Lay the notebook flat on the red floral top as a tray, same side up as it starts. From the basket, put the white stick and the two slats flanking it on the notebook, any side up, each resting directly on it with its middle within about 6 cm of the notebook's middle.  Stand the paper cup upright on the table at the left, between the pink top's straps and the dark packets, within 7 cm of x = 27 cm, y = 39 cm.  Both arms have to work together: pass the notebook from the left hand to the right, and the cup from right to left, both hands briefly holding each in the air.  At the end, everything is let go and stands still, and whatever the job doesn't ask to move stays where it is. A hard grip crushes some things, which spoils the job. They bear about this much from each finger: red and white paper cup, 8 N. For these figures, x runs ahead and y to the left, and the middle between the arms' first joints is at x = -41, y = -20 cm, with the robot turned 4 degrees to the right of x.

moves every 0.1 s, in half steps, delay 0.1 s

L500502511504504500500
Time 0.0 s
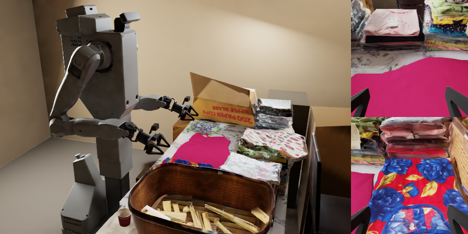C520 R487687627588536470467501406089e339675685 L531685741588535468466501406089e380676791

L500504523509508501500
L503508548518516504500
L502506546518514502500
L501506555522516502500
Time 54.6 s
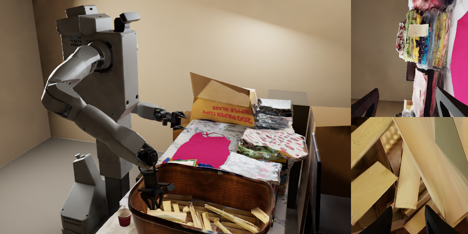C520 R478710532515596475441488420038e377605568 L515688723572502431492599494068e376671801

R503514503
R503512501
R503512503
R500500500
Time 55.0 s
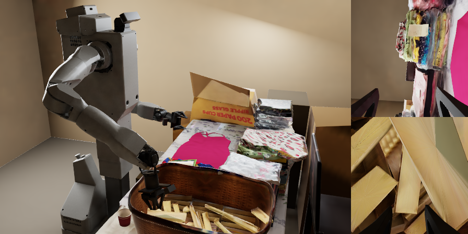C520 R478711532515596475440488421038e378606568 L515688723572502431492599494068e376671801

hold
hold
hold
R500502500500500500495
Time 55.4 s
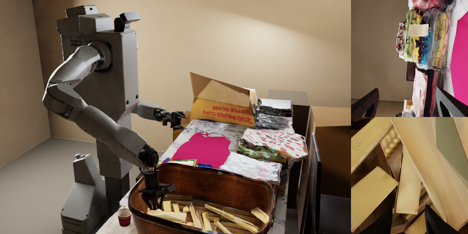C520 R479711532515596475440489421038e378606568 L515688723572502431492599494068e376671801

R500502500500500500495
R498500501500500500492
R501500502500500500492
R500500500500500500492
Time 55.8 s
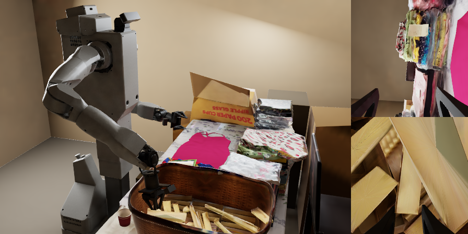C520 R479711532515596475440489421027e378606568 L515688723572502431492599494068e376671801

R500500500500500500492
R500500500500500500495
R500500500500500500495
R500500500500500500506
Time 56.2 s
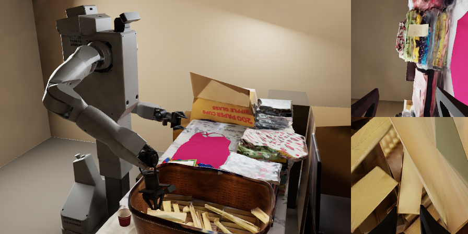C520 R479711532515596475440489421026e378606568 L515688723572502431492599494068e376671801

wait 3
R497496503
R494492507
R490492508503504503500
R488492509508506504500
R491492505508504504500
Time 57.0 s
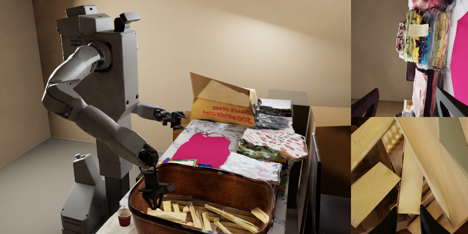C520 R478710534514596476439490421026e378605568 L515688723572502431492599494068e376671801

R491490505508504504500
R491486505509504501500
R491490503507502502500
R494486500506502500500
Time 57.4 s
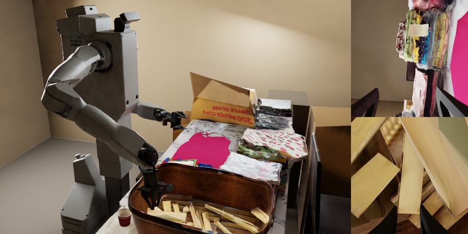C520 R476710535512597481438492422026e377605568 L515688723572502431492599494068e376671801

R498482501506502498500
R498482501
R498480501504500499500
R497480499
